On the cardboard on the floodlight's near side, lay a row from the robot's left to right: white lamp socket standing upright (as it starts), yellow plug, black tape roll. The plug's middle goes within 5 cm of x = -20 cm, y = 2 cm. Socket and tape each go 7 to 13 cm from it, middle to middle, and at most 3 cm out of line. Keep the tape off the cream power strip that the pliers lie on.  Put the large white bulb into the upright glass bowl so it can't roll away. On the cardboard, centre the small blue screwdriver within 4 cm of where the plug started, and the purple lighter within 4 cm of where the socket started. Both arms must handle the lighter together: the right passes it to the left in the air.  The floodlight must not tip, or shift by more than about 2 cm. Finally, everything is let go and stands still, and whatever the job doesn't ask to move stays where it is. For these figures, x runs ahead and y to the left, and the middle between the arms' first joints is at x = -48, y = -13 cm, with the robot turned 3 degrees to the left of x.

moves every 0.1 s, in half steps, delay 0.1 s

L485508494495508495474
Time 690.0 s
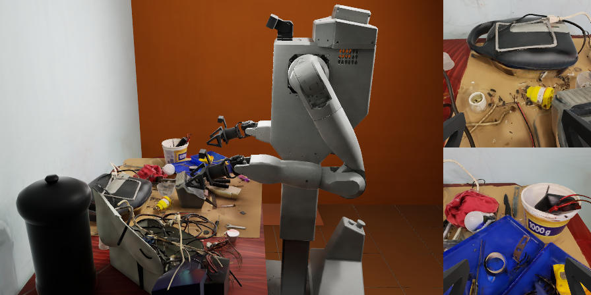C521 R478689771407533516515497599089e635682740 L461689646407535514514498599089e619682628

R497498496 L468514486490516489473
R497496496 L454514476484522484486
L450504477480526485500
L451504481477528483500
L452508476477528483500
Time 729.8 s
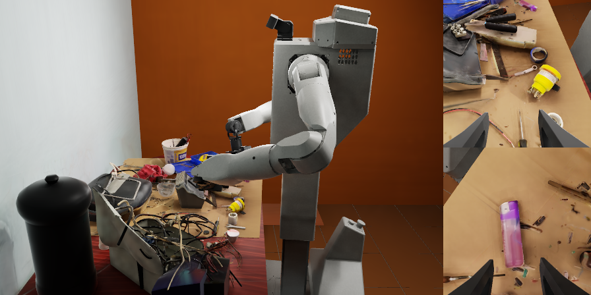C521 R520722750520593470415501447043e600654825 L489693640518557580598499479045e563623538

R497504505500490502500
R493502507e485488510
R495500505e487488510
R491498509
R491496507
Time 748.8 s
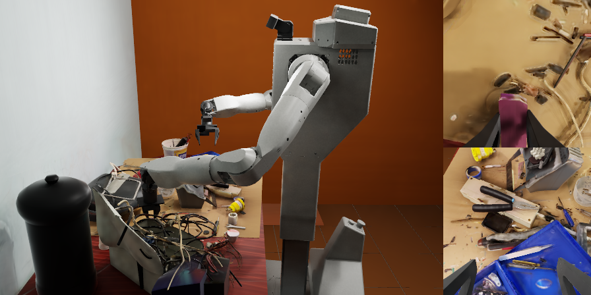C521 R477690755504564423400501495075e580652825 L424729631498600510595499532023e518649575

L502514500500500500515e505514509
L502506500500500500515e507512507
L504506501500500498511
L504504501
hold
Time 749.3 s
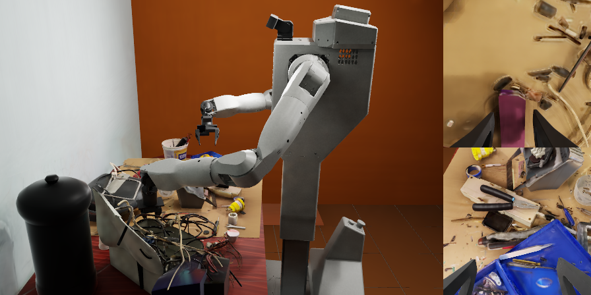C521 R477690755504564423400501495075e580652826 L424732631498600509595499532035e519651577

hold
hold
L500486498
L500472498
L500472498
L495472497
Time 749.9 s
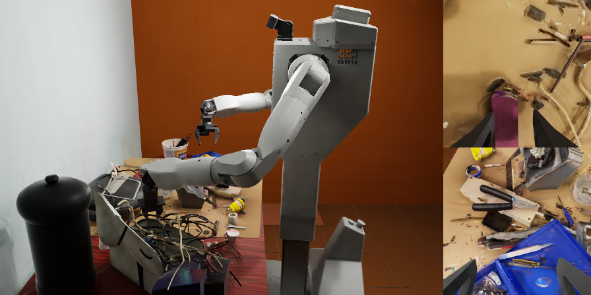C521 R477690755504564423400501495075e580652826 L426730632500600510595497531036e519651577

L495476495
L498478498
L496478499
L498480498
L498480498
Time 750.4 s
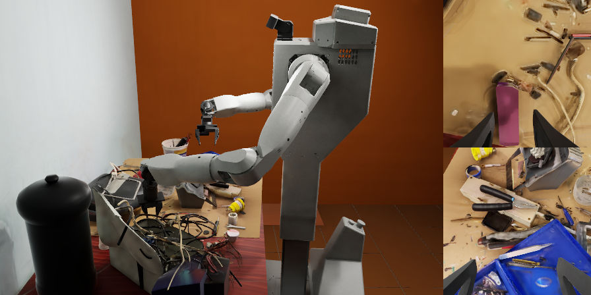C521 R477690755504564423400501495075e580652826 L425726632499600510595498531036e519649575

L498480498
L498486498e504504499
L498492498e504506501
hold
L506506503
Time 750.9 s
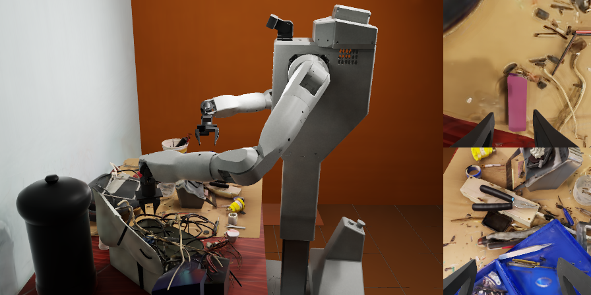C521 R477690755504564423400501495075e580652826 L423721630498600509595499532036e519648574

L505504503
hold
hold
hold
L499492524500500502495
L501484548500502502495
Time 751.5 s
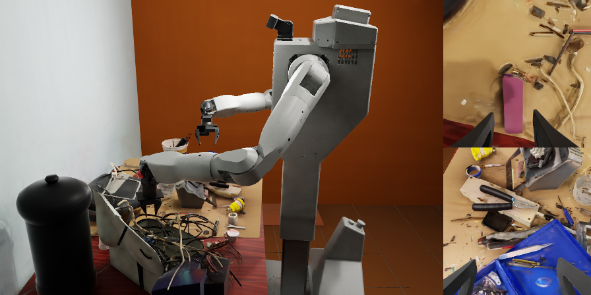C521 R477690755504564423400501495075e580652826 L425722630499600509595499532035e518648574

L500476571503506504500
L496472575503506504500
L494472572501504504500
L493472570501504504500
L496472571501506504500e485516536
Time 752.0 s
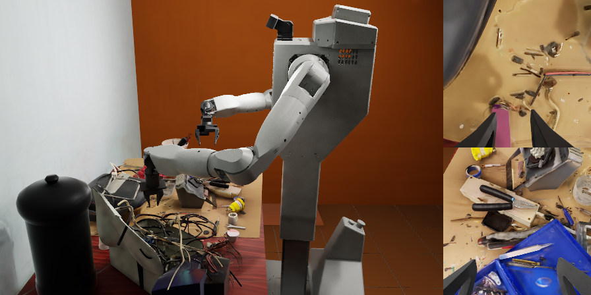C521 R477690755504564423400501495075e580652826 L425718646497600509596500529031e515650580

L498474571501506504500e485518538
L500478575503504504500
L506482574502504502500
L504478572501506504500
L502480576503506504500
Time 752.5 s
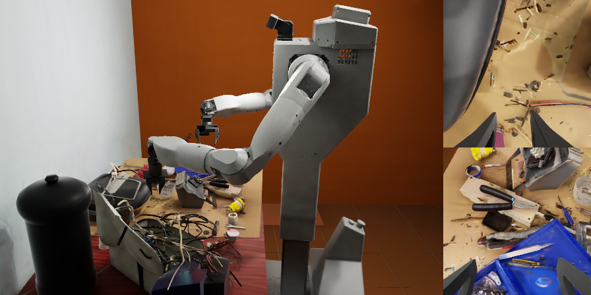C521 R477690755504564423400501495075e580652826 L424712662494599509597503526031e512655589

L515490581502506502500
L515490577e510544571
L515490579502504502500
L515490581504506501500
L515486577505506503500
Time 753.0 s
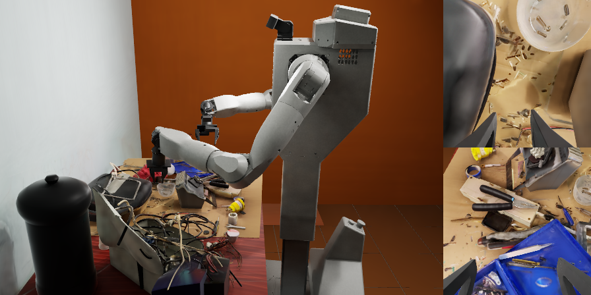C521 R477690755504564423400501495075e580652826 L426708680492599510597506522031e513664606

L512486573
L514488573501504504500
L519492578
L525496575502504502500
L526498575504504501500
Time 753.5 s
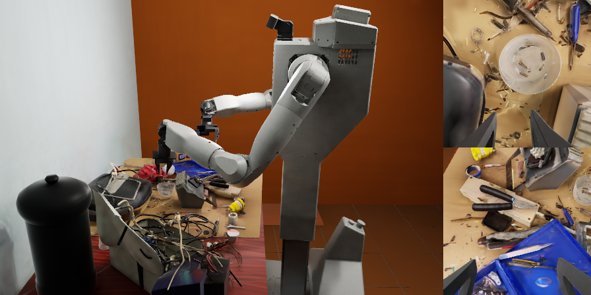C521 R477690755504564423400501495075e580652826 L429704697489599511598509518031e515670620

L530504571502504502500
L532506568502504502500
L537516564503504504500
L544524558503504504500
L548540540
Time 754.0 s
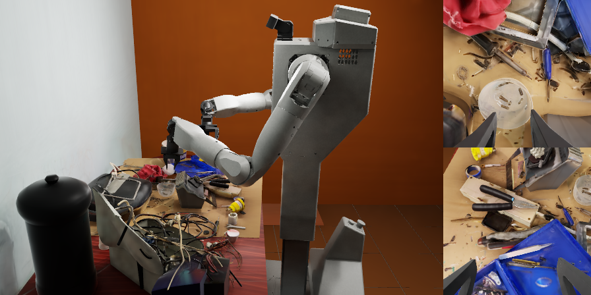C521 R477690755504564423400501495075e580652826 L436706714486598513598512515031e521675634

L546548526
L528534512e553528535
L519530503e554526539
L517532504
L526532511
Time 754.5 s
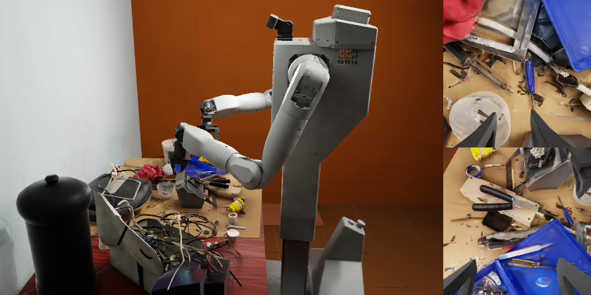C521 R477690755504564423400501495075e580652826 L443714717485598513598513516031e532682641

L515528504e541514531
L506524499e539514537
L511524505
L516520512
L504518501
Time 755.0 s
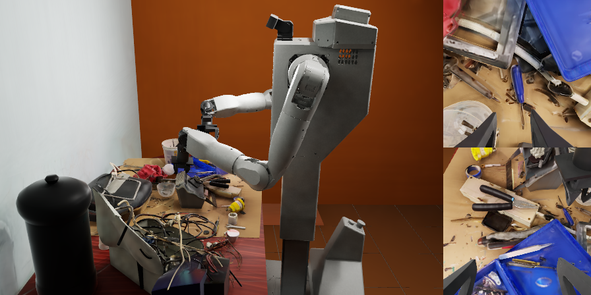C521 R477690755504564423400501495075e580652826 L446720719486598514598512515031e540684647

L498512498e522504527
L498510498e524504531
L507514507
L512514511
L502510502
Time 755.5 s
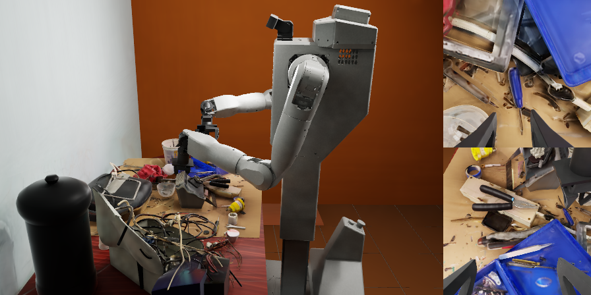C521 R477690755504564423400501495075e580652826 L446722719486598514598512515031e543685651

L498506500
Le508500511
Le507500509
hold
L502502502
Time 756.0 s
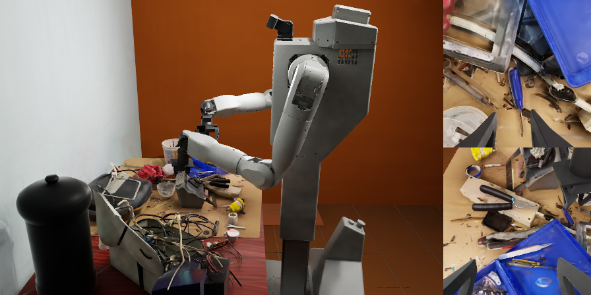C521 R477690755504564423400501495075e580652826 L446723718485598514598512515031e544685653

hold
hold
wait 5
L498516502
L495528505
L499528504
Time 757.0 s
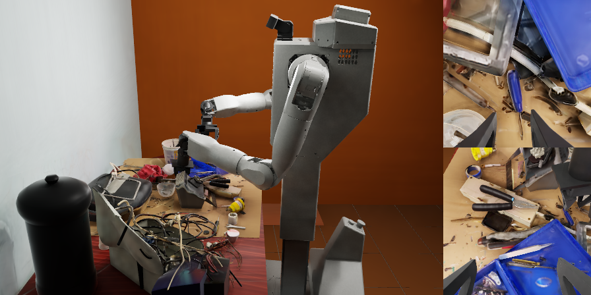C521 R477690755504564423400501495075e580652826 L445725719485598513598513515031e544685653

L501522506500498500500
L499520504
L501518506
L503516504
L501514504
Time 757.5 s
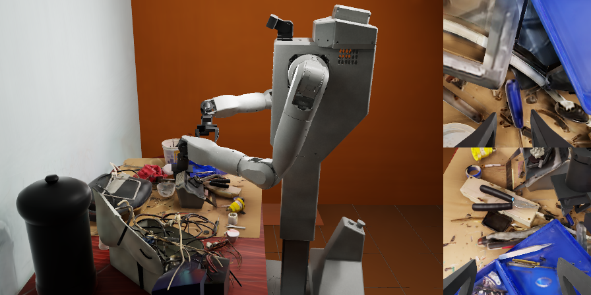C521 R477690755504564423400501495075e580652826 L445730719485598513598513516031e545685655

L498514502e506500515
L499516504e506500515
L503510506
L505506503
hold
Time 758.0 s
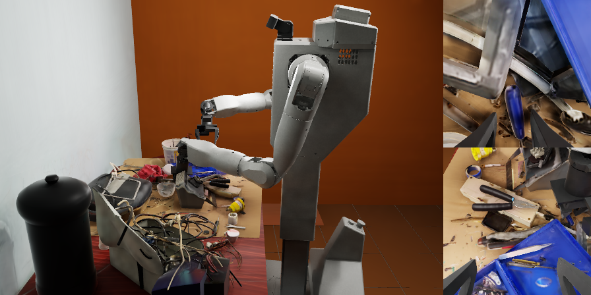C521 R477690755504564423400501495075e580652826 L444733719485598513598513516031e546685657

hold
hold
L500500502500498500470
L500500502500498500470
L502500502500500500485
L500500500500500500488
